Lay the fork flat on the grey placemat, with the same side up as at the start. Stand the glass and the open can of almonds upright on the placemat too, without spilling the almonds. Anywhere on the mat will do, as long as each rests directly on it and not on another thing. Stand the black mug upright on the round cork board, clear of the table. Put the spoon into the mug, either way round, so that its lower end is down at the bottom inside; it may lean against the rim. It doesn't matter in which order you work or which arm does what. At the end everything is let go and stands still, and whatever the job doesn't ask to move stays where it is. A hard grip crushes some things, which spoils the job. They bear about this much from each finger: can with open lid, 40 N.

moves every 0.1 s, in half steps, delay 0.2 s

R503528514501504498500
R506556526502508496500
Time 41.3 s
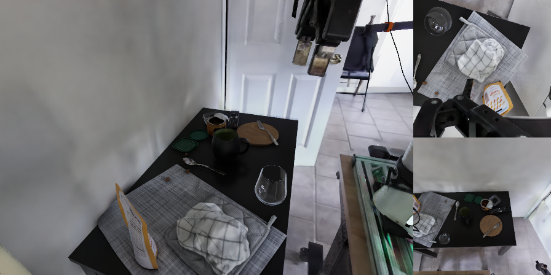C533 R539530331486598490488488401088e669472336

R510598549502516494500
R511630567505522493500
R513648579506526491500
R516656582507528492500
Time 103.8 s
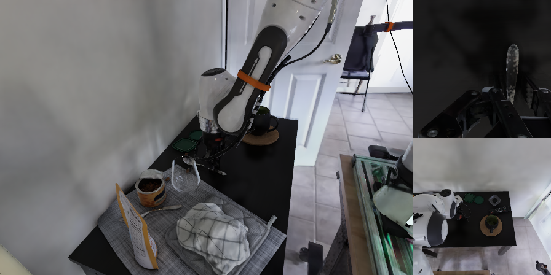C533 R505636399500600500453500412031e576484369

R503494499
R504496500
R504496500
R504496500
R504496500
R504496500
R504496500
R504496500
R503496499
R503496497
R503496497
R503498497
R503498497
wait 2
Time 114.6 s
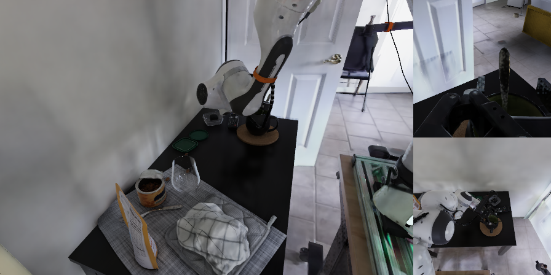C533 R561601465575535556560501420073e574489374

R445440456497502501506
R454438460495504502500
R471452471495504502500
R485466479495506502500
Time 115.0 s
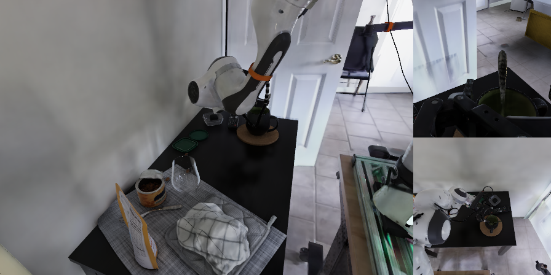C533 R553593460574534559562501421088e574487371

R495484485495506502500
R500496489495506502500
R499502491495504502500
R499502491495504502500
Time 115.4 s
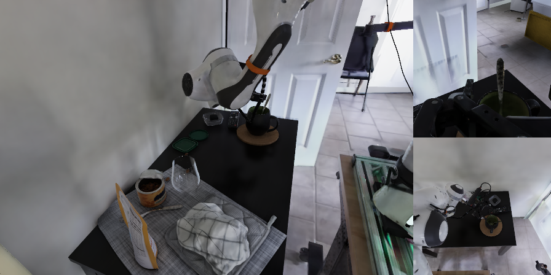C533 R551588458574534558562502421088e575485369

R499502491495504502500
R499502491495504502500
R499502493
R500500496
hold
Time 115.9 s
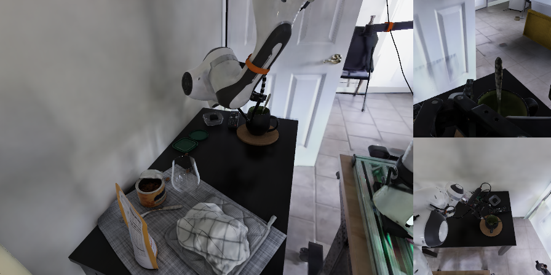C533 R551589457574535557561501420088e576485369

hold
hold
hold
hold
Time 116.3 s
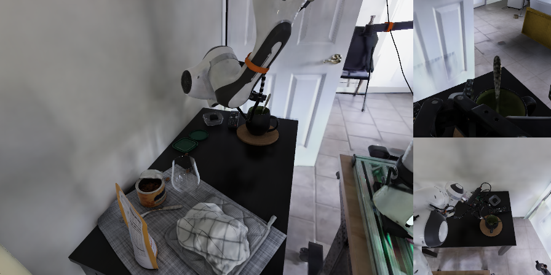C533 R551589457574536556560500420088e576485369

hold
hold
hold
hold
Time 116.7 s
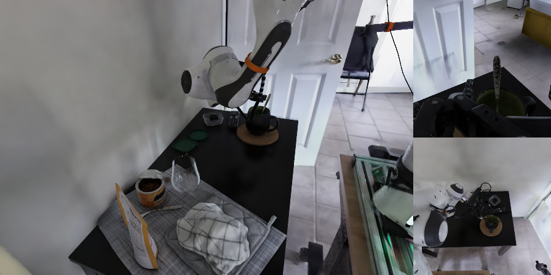C533 R551589457574536556560500420088e576485369

hold
hold
hold
hold
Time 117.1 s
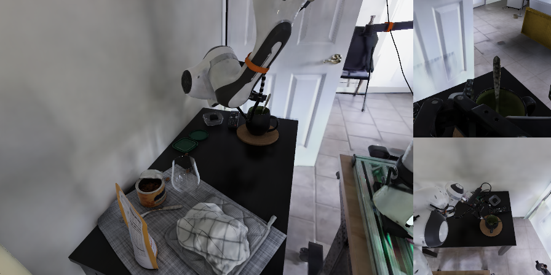C533 R551589457575536556560500420088e576485369

hold
hold
hold
hold
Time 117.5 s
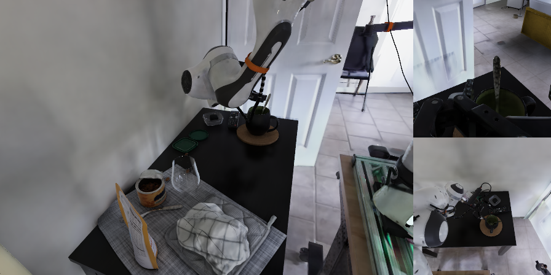C533 R551589457574536556560500420088e576485369

done
